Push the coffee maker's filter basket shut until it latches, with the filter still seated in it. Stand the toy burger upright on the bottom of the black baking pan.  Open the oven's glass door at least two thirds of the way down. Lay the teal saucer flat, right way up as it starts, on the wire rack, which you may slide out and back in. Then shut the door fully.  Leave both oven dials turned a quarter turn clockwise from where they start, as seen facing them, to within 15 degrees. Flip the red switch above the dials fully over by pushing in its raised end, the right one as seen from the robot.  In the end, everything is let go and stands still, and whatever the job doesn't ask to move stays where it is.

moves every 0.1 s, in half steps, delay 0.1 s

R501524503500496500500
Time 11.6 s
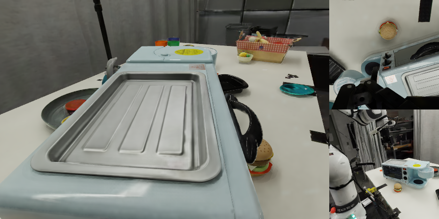C529 R544487316494600507455504411088e664398288

R501548506498494499500
R501598513497486498500
R499638519495480497500
R499668523495476494500
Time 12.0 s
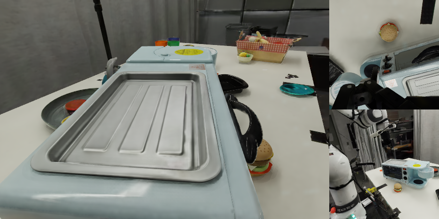C529 R544494317495600507458504409088e661397289

R499684526495474494500
R498688528495472494500
R498688530495472494500
R497684532495472494500
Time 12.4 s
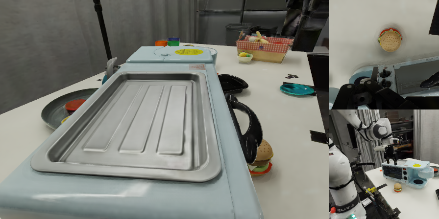C529 R545520319497600504469502405088e647395296

R495680535495472494500
R493650532496476495500
R492620526496482495500
R488574518497488498500
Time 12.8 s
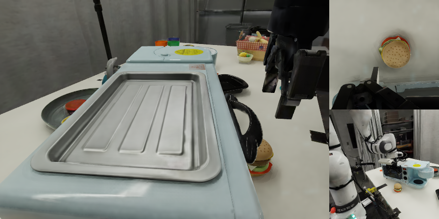C529 R547545322500600501481501402088e627396305

R481534516500492500500
R480510515501494503500
R483498515
R487494515
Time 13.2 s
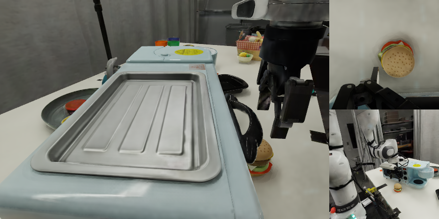C529 R546552322501600499484499401088e618398309

R488496514
R491496513
R493498510
R497500505
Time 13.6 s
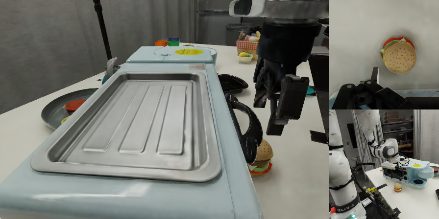C529 R545552324500600500485500401088e618398310

hold
hold
hold
R500524500500510500500
R498546499500520500500
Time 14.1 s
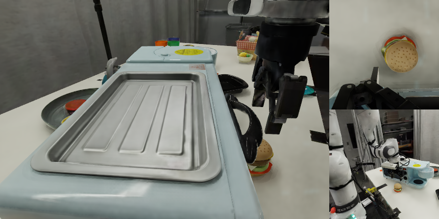C529 R545552324500600500486500401088e617398310

R498574499500530500500
R497592498498536499500
R495596494499528497500
R493592493499518497500
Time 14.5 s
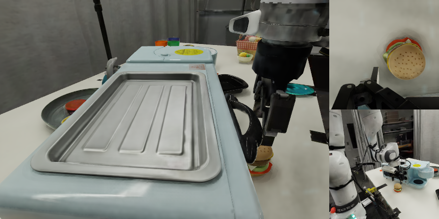C529 R545560325499600500474500403088e610402314

R491580492499510497500
R491570492500506500500
R492546494
R492526494
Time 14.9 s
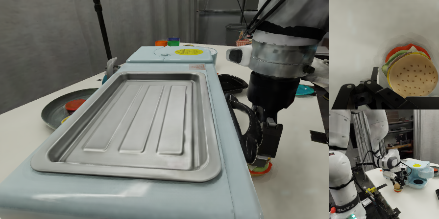C529 R545572325500600500471500404088e599408317

R493510495
R493500495
R495496494
R497496493
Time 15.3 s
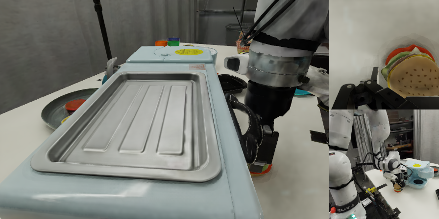C529 R545575325500600500471500404088e595411318

R499496494500504500460
R501496496500504500460
R501496498500502500460
R500496500500502500460
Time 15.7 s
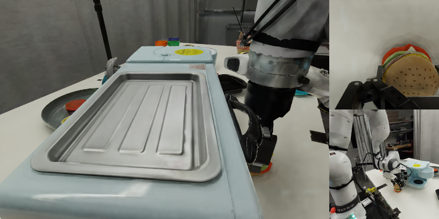C529 R544575325500600500469500405074e595411318

R503498499501500498460
R503498499501500498460
R503498499501500498460
hold
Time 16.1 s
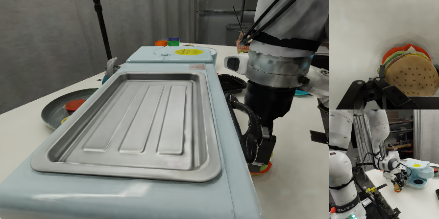C529 R544574324500600500468500405071e595411317

hold
hold
hold
hold
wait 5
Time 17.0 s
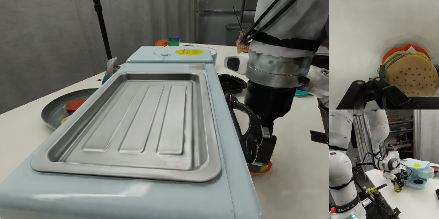C529 R544574325500600500468500405071e595411317

hold
R508480503
R516462509
R529442525499502502490
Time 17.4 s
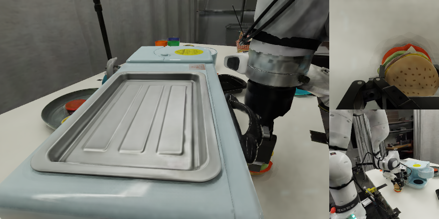C529 R544574325501600501468501405071e597410317

R541426540499504502490
R554418576497510501490
R565416607497516501490
R565420635498522503490
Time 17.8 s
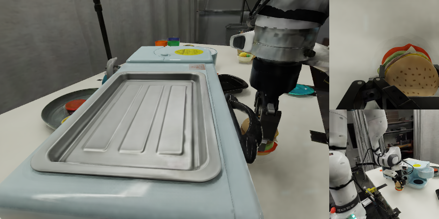C529 R549565332501600501464502407071e606404317

R565428646498524503490
R553442653498532503490
R542456658498540503490
R525474665498550503490
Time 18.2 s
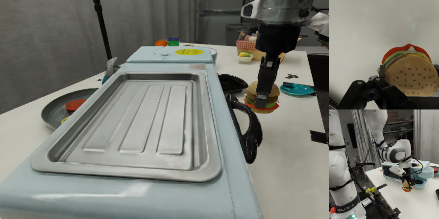C529 R558554355501600501450502413071e618399319

R511488672496554502490
R494504678496558502490
R480518681496564502490
R459536680494562501490
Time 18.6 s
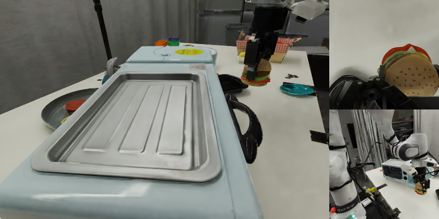C529 R562549380500600502428502430071e620400324

R441548678494560501490
R418560669494556501490
R404568662494554501490
R409568629494544501490
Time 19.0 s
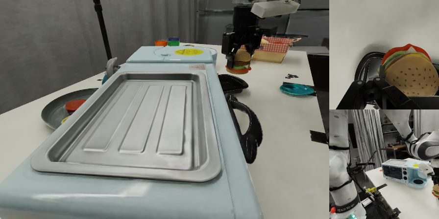C529 R557550405500600502411501454071e612407335

R422564604496534502490
R445552566496522502490
R464540538496512502490
R478530519496508502490
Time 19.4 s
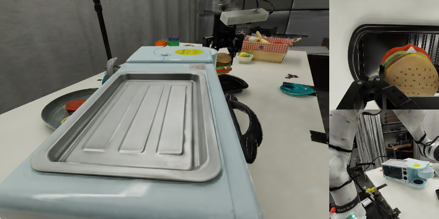C529 R548555419501600502405502469071e604416343

R486524510496504502490
R488522507496504502490
R489522505
R492522504
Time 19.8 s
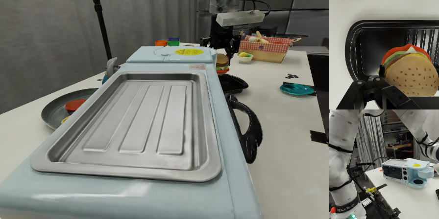C529 R546556420501600501404501471071e602419345

R493518503
R496510502
hold
hold
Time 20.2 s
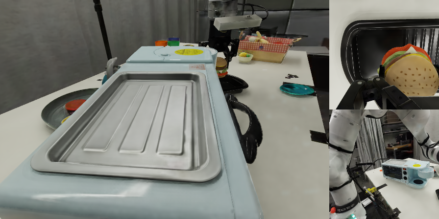C529 R546559420501600500404501473071e601420346

R500494500
R501496498
R504496498
R504496498
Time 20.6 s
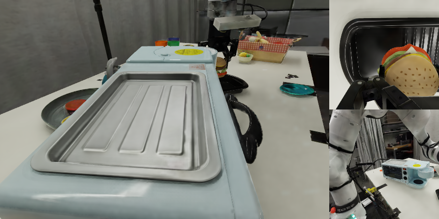C529 R545559421501600500404501472071e601421346

R504496498
R504496498
R502496497
R502496497
R502496497
R502498497
R503498495
R503500495
R503500495
R502500497
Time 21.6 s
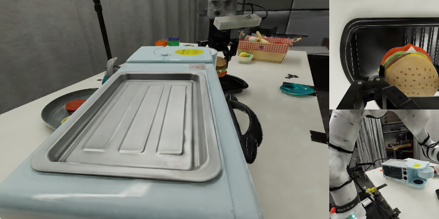C529 R545558421500600500404500471071e601420346

hold
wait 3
R496520502
R495540504
R492562504
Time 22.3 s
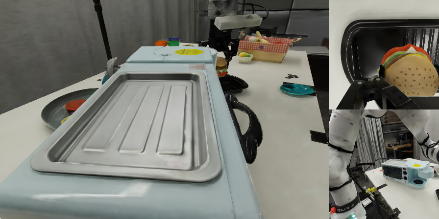C529 R546558420501600500404501472071e601420346

R490580508
R486582510
R483576515
R479562517
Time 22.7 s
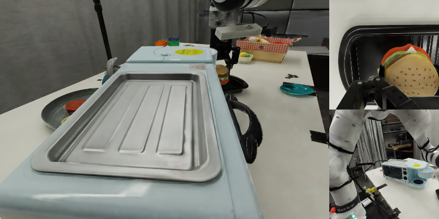C529 R547566419502600499404502472071e599424348

R478550519
R476536520
R476526520
R478520519
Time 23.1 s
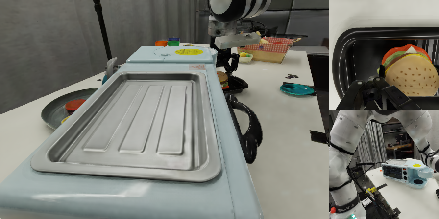C529 R547572418502600499404502472071e597427350

R478518519
R479518517
R479518517
R483518515502500504518
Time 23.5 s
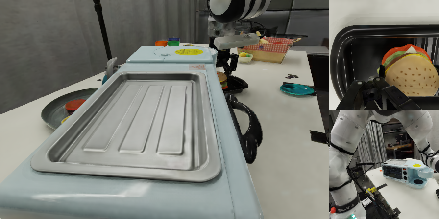C529 R546572419502600499404502472071e597428350

R489514512501500503518
R495508507501500503518
R499500504499500502512
hold
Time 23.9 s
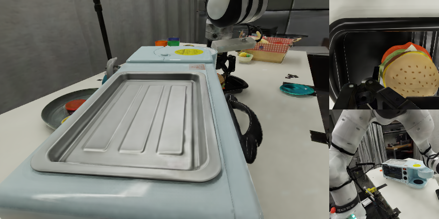C529 R545574421500600500404500472087e596430352

R502496497
R502496494
R502498494
R502498494
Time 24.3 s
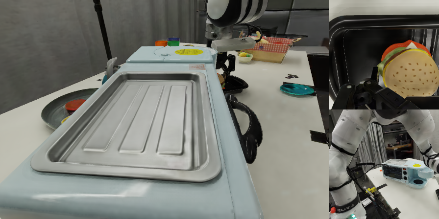C529 R544574421500600500404500472089e596430352

R503498495
R503498495
R503498495
R505498496
R503498495
R503498495
R505498496
R503496495
R504496498
R504496498
R502496497
R503496499
R503496499
hold
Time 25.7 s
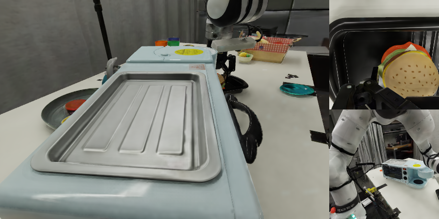C529 R544574421500600499404500472089e596430352

hold
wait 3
R500478500
R500456500
R503406495
